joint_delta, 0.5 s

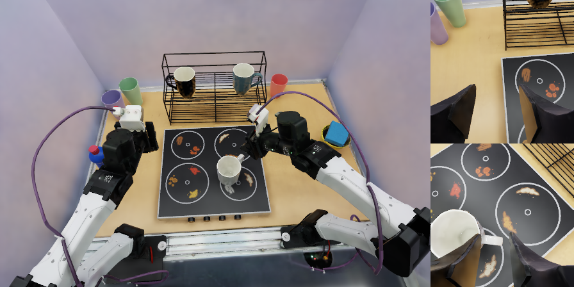R joints 31 61 52 -18 -17 -8, 265 -88 229, 56 69 -45, 77 -63 -1, 35. L joints -21 50 46 -14 -16 -4, 310 237 263, 96 -7 -28, -7 -100 0, 54. Camera -129 27 879, 52 -2 -85, -7 -100 -2

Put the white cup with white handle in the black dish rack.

R612397391525408460501 L837187369359742573518
